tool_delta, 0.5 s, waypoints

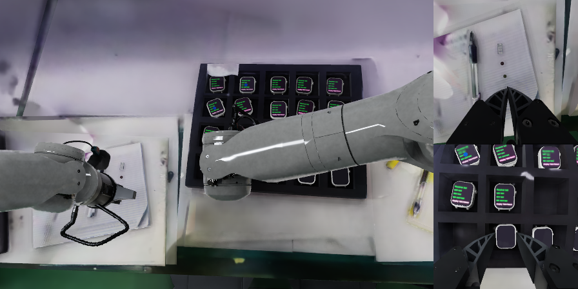R -58 825 161, 2 98 17, 100 -2 -3, 37. L -339 818 107, 1 100 0, 99 -1 -12, 7. Camera 846, -13 96 26, 99 14 0

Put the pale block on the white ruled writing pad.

R500500500500500499493 L501498508500500500495
